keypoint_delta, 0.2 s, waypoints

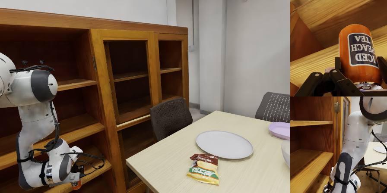R -482 623 712, -11 90 41, -97 -2 -23, 58. Camera 466, -2 23 97, 100 10 0

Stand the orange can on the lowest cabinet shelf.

R490508548456484517535487533
